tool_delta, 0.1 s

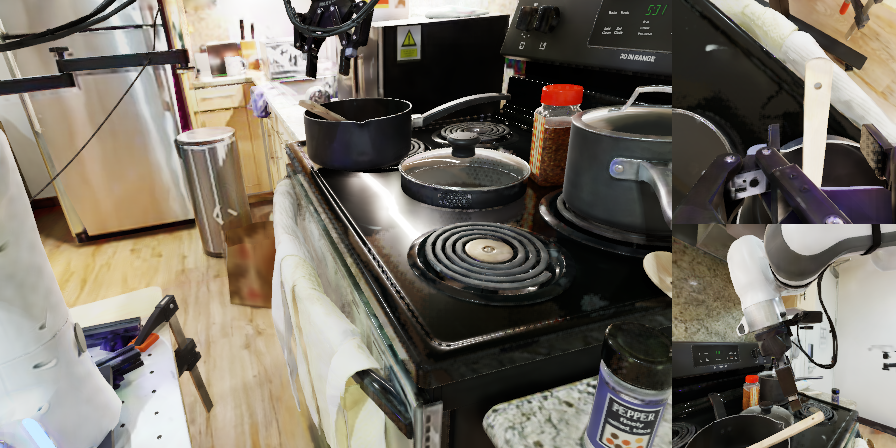R -20 91 743, -15 93 -35, -83 8 55, 62. Camera 333, -3 44 90, 100 7 0

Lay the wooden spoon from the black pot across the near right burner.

R495503549500498500501
